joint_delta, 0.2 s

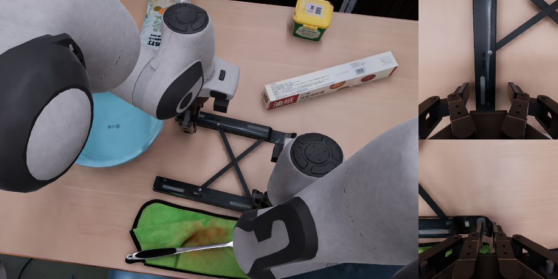R joints 33 6 -5 -169 6 175 -18, 285 -109 26, 0 0 -100, -10 -100 0, 13. L joints -8 22 -9 -137 8 158 26, 474 93 31, -1 -1 -100, -100 9 1, 55. Camera 60 -1 888, 39 6 -92, 15 -99 0

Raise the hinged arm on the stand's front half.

R500500500500500500500487 L493507507509509500492501
